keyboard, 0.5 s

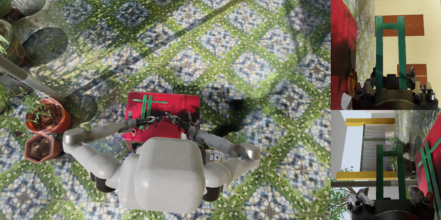R 18 1199 356, -84 0 54, 0 100 1, 83. L -11 1206 328, 98 2 18, 2 -100 0, 66. Camera 1378, 1 95 31, 100 -1 0

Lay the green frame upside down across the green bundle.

R> a5 L> d3 k1 x11
